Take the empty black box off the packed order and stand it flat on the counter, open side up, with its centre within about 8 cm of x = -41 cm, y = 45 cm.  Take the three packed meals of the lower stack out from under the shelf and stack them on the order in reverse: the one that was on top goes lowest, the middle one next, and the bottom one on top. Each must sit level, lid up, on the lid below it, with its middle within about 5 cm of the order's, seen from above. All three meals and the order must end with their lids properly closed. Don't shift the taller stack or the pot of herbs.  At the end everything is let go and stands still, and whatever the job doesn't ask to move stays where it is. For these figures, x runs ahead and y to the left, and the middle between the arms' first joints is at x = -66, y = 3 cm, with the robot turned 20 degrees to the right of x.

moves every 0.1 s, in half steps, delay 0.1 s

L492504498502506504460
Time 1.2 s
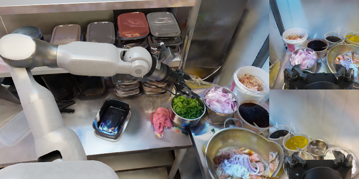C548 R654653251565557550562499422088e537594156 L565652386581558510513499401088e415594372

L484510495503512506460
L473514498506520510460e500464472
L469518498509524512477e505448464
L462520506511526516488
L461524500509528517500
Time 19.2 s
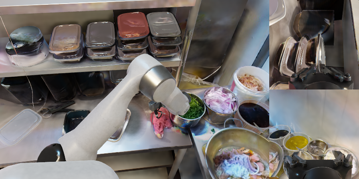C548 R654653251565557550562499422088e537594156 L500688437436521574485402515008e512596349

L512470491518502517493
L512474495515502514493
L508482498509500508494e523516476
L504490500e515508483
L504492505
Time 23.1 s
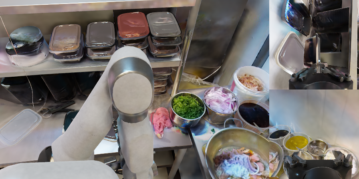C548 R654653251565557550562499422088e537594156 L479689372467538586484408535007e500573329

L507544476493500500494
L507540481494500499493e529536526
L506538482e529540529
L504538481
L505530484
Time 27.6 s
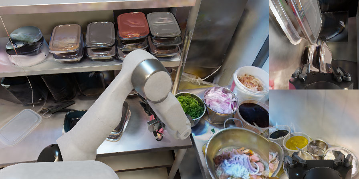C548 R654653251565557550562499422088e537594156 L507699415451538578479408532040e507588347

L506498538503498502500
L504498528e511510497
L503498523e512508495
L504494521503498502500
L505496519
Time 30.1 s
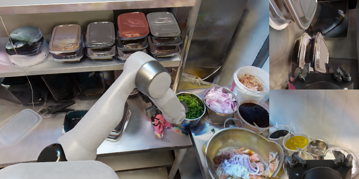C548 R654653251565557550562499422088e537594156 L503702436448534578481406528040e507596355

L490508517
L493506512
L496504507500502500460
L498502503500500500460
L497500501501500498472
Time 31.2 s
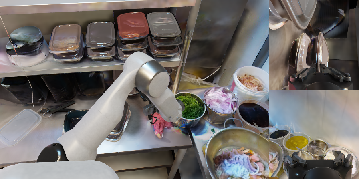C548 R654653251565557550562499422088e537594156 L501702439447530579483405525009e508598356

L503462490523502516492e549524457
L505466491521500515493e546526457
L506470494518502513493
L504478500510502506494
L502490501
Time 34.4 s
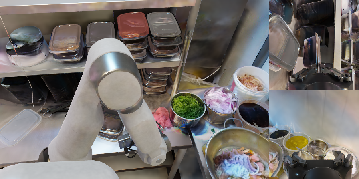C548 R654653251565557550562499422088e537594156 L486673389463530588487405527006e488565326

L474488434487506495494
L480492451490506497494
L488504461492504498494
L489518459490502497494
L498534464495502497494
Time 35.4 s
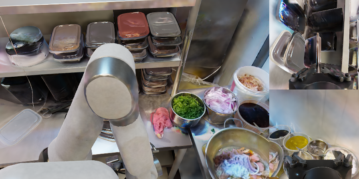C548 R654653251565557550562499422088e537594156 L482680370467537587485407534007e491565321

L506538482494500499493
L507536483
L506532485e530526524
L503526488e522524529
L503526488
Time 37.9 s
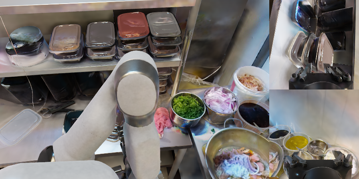C548 R654653251565557550562499422088e537594156 L485690364468543584484410540033e501574329

L554502527491494495506
L552508546495492497500e488494509
L539510544497492498500e497498498
L531508553
L524516563502496501500
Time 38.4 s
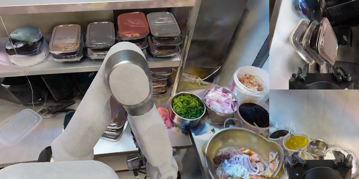C548 R654653251565557550562499422088e537594156 L498692373466549580480413545041e497573335

L519520567502492501500
L518522568503494502500
L515522569503494502500e522526518
L511524569502494504500
L506512545
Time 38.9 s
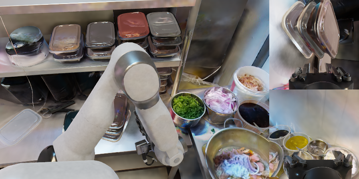C548 R654653251565557550562499422088e537594156 L503697388463548579479412543041e500577340

L503514543503496502500
L508520558
L508524570505496503500
L503514543503496502500
L504514544503496502500
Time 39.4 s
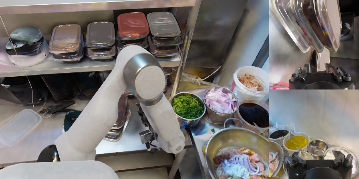C548 R654653251565557550562499422088e537594156 L505701401460545580479411540041e503583345

L509518561504498505500
L507524571504496505500
L503516543
L503512539503498502500
L506514545
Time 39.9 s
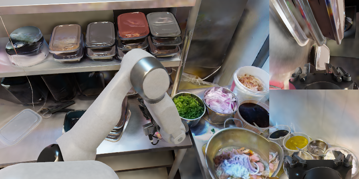C548 R654653251565557550562499422088e537594156 L507706414458542580479409537041e506590350

L502514548503496502500
L501512538
L503508527
L499506522
L500506521503500502500
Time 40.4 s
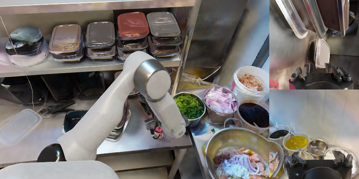C548 R654653251565557550562499422088e537594156 L508709421456541580479409535041e507594353

L499506518e512514500
L502504517
L503502518
L502502517501498503500
L498504515
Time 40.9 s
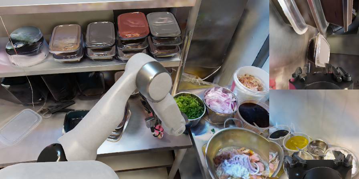C548 R654653251565557550562499422088e537594156 L509710425456540580480408534041e509597354

L498502511
L497500505
hold
hold
hold
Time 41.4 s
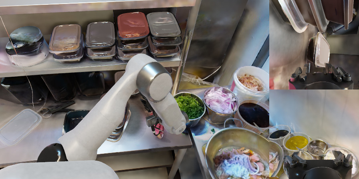C548 R654653251565557550562499422088e537594156 L509710427455540580480408534041e509598355

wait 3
L495504509
L490508517
L485514526500500500500
L482516531
L478516534503500499500
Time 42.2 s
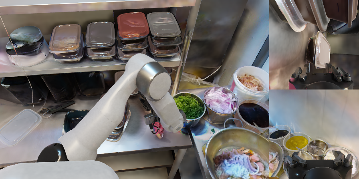C548 R654653251565557550562499422088e537594156 L507712431455540580481408534041e508599357

L480516535
L484514528
L487510522
L491508516
L493506512
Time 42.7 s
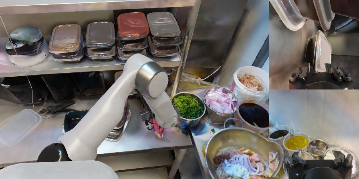C548 R654653251565557550562499422088e537594156 L502716438455539581481408534041e507603361

L496504507501502498460
L498502503501502498460
L497500501500500500471
L500498500500500500482
L500498500500500500482
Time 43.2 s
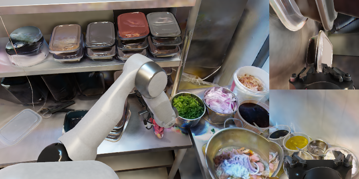C548 R654653251565557550562499422088e537594156 L502717439456539581480408534019e507603361

L500498500500500500482
L499488497503500502490
L499480495509500505490
L502468489514500508490
L503462488517500510483
L502462485517502510491
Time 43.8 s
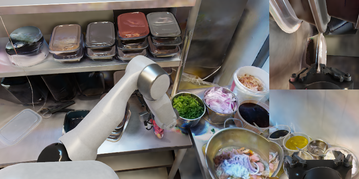C548 R654653251565557550562499422088e537594156 L501712438454531583484405527009e509603359

L502460485517502510492
L502468489514500508493e530504464
L502474492510500506494e527506465
L504482498508502502494
L502490501
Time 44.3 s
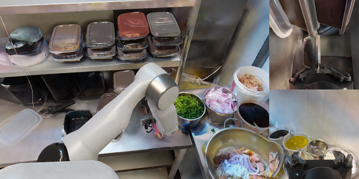C548 R654653251565557550562499422088e537594156 L501704434452519586490402516007e515605352

L502494501
L503494502
L502496501
L502496501
L502496501
hold
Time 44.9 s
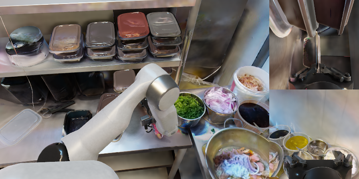C548 R654653251565557550562499422088e537594156 L501704435453518586490402515007e515604351

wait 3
L497480489502504501494
L495462481501506503494
L491438467501510503494
L488422458502512501494
L482414448502514501494
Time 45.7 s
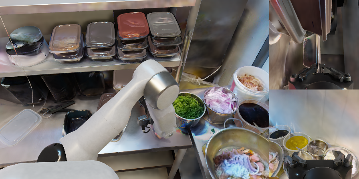C548 R654653251565557550562499422088e537594156 L500695430458516589493401514007e513596347

L482412443502514501494
L480416435498512499494
L483422430497512498494
L481432422492510498494
L478440415490508497494e404422458
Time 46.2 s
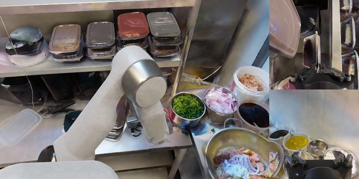C548 R654653251565557550562499422088e537594156 L495674415467517593494401515006e500575334

L480454423490506497494e408436471
L480468431489504496494
L484474437489504496494
L484474437490502497494
L483474434489502496494
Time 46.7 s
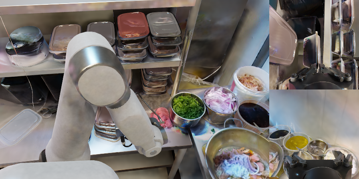C548 R654653251565557550562499422088e537594156 L488663395470526592492404525006e477560323

L485474438489502496494
L484478437490500494494
L480482435487500495494
L487486451490502497494
L494500459493502496494
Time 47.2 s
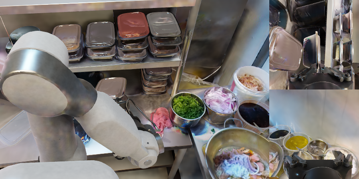C548 R654653251565557550562499422088e537594156 L483659381470536588488407534006e461554315

L493514457493500496494
L501530463e520502505
L509542473e555508516
L509554473
L507554472
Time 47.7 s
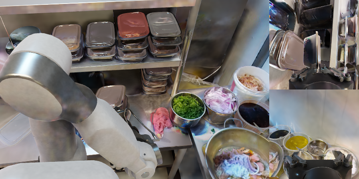C548 R654653251565557550562499422088e537594156 L483665372471538588486407535007e465555314

L506544478495502501494e553514524
L507538481493502500494e544516535
L506540482493500500493
L505536484
L505532484
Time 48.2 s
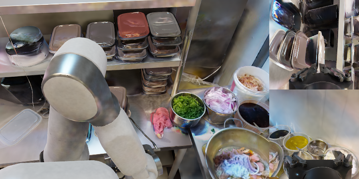C548 R654653251565557550562499422088e537594156 L484672369471538588487408536008e477558316

L503526488e527514530
L503524488e524514535
L503526488
L503524488
L504524489
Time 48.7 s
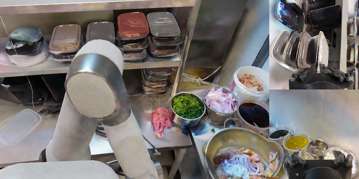C548 R654653251565557550562499422088e537594156 L484676368471538588487408536009e484562320

L503522490e518512517
L502516492496500500525e509508519
L502512492496500500524
L501508494497500498519
L501506494497500498505
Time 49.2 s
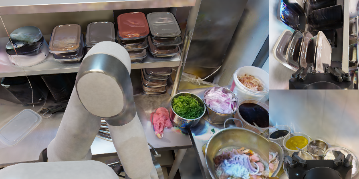C548 R654653251565557550562499422088e537594156 L484678367471539587487408536029e487563321

L500506496
L501504498
hold
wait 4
L504496489497500501500
L509490480494500499500
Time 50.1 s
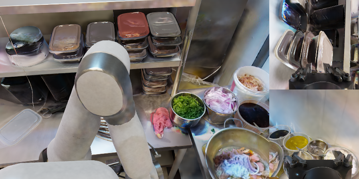C548 R654653251565557550562499422088e537594156 L484678366470541586487409539031e485562322

L528478477491502495500
L538470478491500495500
L550466483491500495500e444478485
L557462489490500494500e446478478
L550464497494500494500
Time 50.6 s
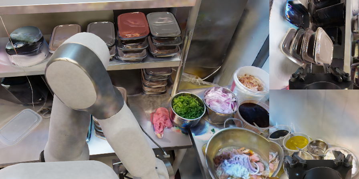C548 R654653251565557550562499422088e537594156 L492672361472548583486412546031e476559322

L540472498497498494500
L521486500e488494486
L508494502e491496483
hold
hold
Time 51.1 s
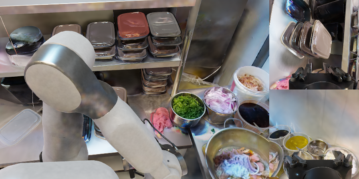C548 R654653251565557550562499422088e537594156 L499668361473551582483414548031e470557319

hold
hold
hold
hold
hold
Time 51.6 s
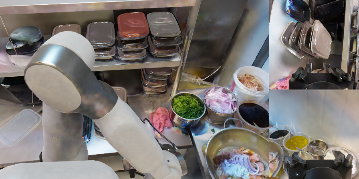C548 R654653251565557550562499422088e537594156 L499668361473551582483414548031e470557319

hold
hold
hold
hold
hold
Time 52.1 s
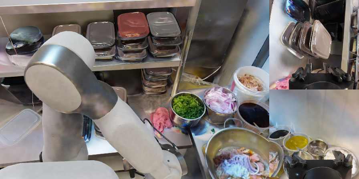C548 R654653251565557550562499422088e537594156 L499668361473551582483414548031e470557319

hold
hold
hold
hold
hold
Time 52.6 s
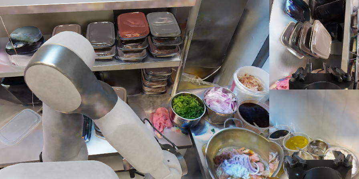C548 R654653251565557550562499422088e537594156 L499668361473551582483414548031e470557319

done
